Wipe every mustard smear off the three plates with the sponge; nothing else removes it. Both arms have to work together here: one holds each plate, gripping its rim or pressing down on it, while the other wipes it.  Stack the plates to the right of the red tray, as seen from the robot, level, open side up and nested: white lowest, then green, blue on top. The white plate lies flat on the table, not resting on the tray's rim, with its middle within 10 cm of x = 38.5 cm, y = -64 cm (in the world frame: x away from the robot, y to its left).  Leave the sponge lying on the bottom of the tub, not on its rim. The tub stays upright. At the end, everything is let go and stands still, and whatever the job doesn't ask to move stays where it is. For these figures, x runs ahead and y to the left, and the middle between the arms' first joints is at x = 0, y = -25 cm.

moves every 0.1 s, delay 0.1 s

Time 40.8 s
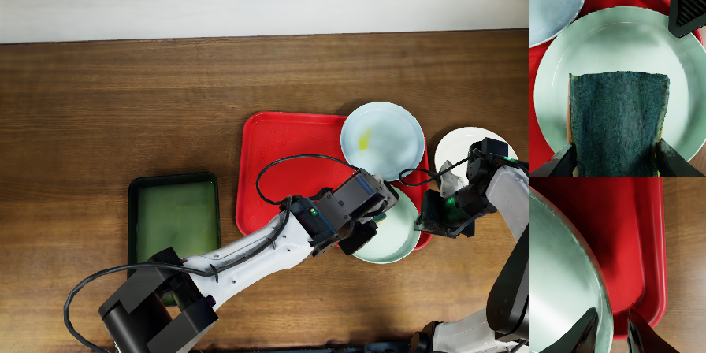C569 R576715304473596496593525475019 L545696305551581528557493418039

R499506497496500501500 L509503498
R500504498 L508503498
L506503497
L504501498
L503500499
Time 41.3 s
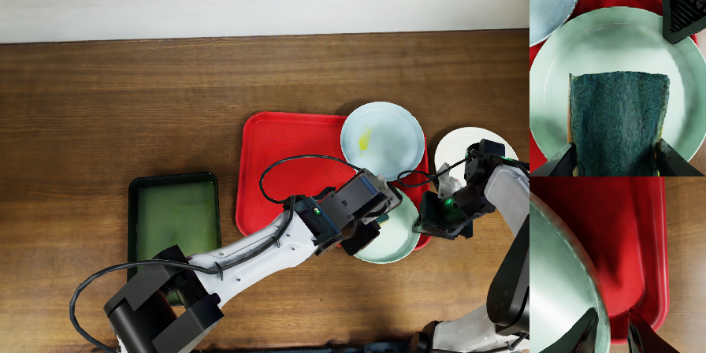C569 R576717303472596493593525474019 L546697304552581526555492417039

R501499502
R501499502
R501499502
R501499502
R501499502
R501499502
R501499502
hold
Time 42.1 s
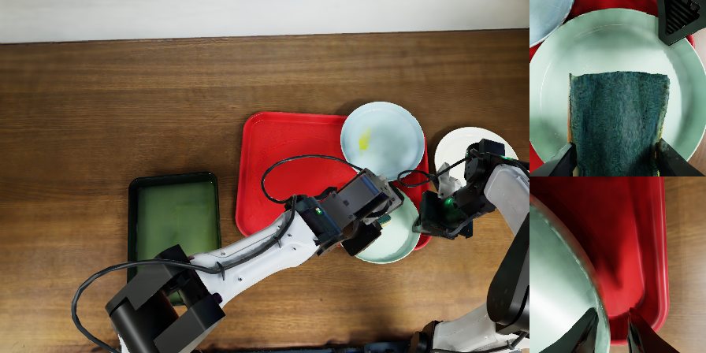C569 R576717304472596493593525474019 L547697304552581526555491417039

hold
hold
hold
R500500500500500500481 L510510505
R500500500500500500481 L520520509
R500500500500500500495 L520522508
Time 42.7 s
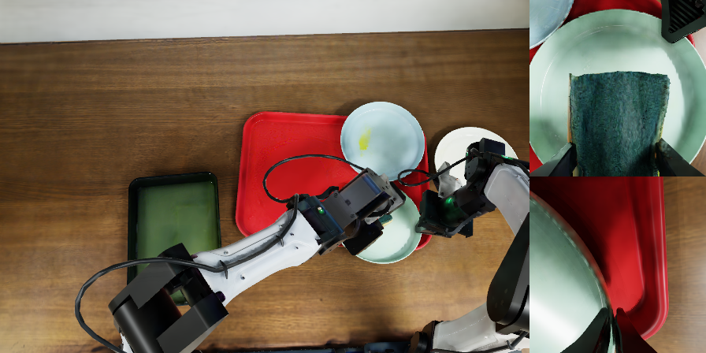C569 R576716304472596494593526474005 L549699305552581526555491417039

L516526506
L516527506500498499490
L511532504
L504537499
L489526499
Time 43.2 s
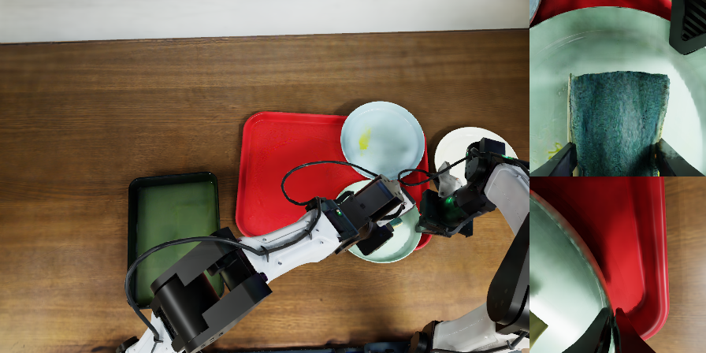C569 R576716304472596494593526474004 L557711307554580525553491416039

L475518498499498502490
L474512504499498503490
L474509507498498503490
L475509512498498503490
L474510516498498504490
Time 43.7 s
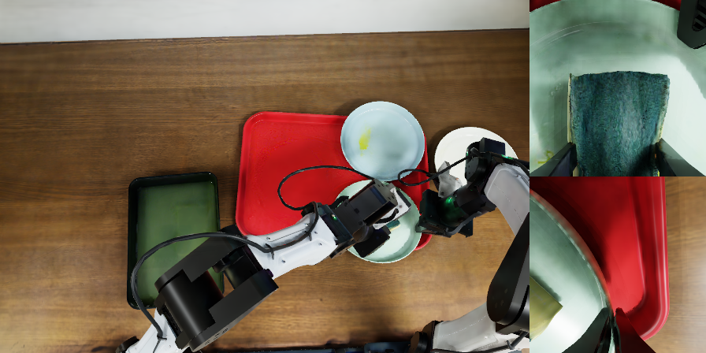C569 R576716304472596494593526474004 L556714307556579525553489416039

L480511521499498504490
L487511526500498504490
L500511522500498504490
L511510514500498503490
L513508501
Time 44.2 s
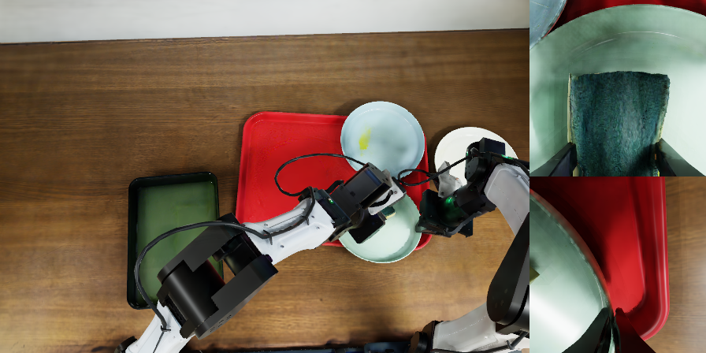C569 R576716304472596494593526474004 L555715314555580524554489416039

L511507491500498503490
L503505480500498503490
L496505474
L482504474498498501490
L471504471497499501490
